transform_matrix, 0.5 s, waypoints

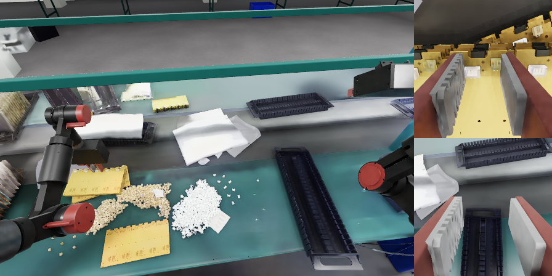R 544 -383 415, 75 1 -66, 1 -100 -1, 29. L 576 440 53, 12 3 -99, 5 -100 -2, 22. Base. Head 0 45. Camera 108 2 685, 71 0 -70, 0 -100 0
right matrix: 0.665 0.007 0.747 0.544 -0.001 -1.000 0.010 -0.383 0.747 -0.007 -0.665 0.415; gripper: 0.029
left matrix: 0.992 0.052 0.117 0.576 0.049 -0.998 0.028 0.440 0.118 -0.022 -0.993 0.053; gripper: 0.022
base: 0.000 0.000 0.000
head: 0.000 0.785

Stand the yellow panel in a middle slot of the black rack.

right matrix: 0.664 0.007 0.748 0.544 -0.001 -1.000 0.010 -0.383 0.748 -0.008 -0.664 0.415; gripper: 0.028
left matrix: 0.964 0.055 0.261 0.574 0.048 -0.998 0.034 0.439 0.263 -0.020 -0.965 0.077; gripper: 0.000
head: 0.000 0.784
